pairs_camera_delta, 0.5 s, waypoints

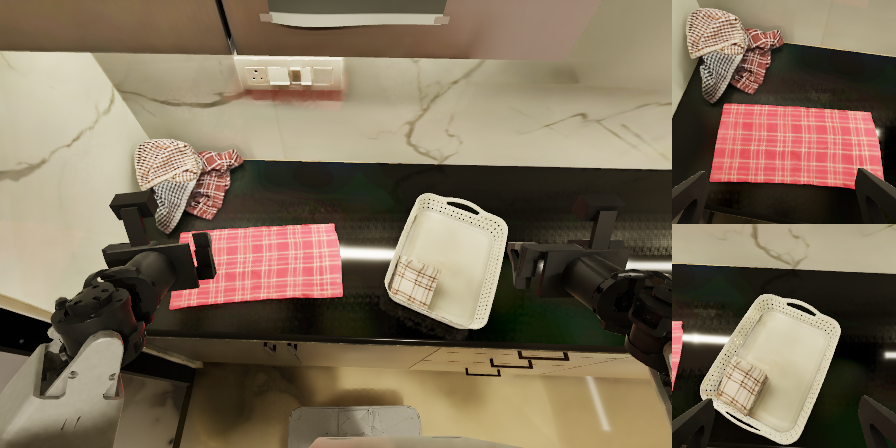R 318 37 511, 0 -32 95, 100 -2 0, 89. L -246 31 517, -9 -34 94, 99 -11 5, 89. Base. Head 0 60. Camera 867, -1 -50 -87

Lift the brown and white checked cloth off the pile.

R: position x=+0 y=+0 z=+0 | L: position x=+0 y=+0 z=+0 grip=+1 | base forward=+21 left=-12 turn_left=+0.0
